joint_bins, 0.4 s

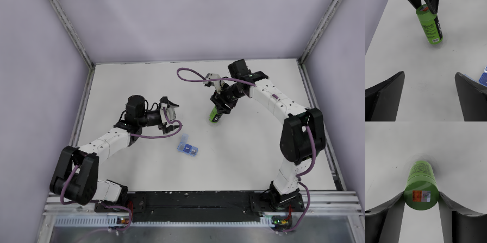R joints 21 104 85 -45 -24 -39, 370 -106 129, 22 54 -82, 91 -41 -2, 48. L joints -20 79 38 18 49 41, 309 69 162, 30 -92 -26, -90 -19 -39, 76. Camera -170 15 955, 49 4 -87, 0 -100 -4

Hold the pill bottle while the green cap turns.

118 93 72 179 83 118 14 118 137 135 131 126 127 223
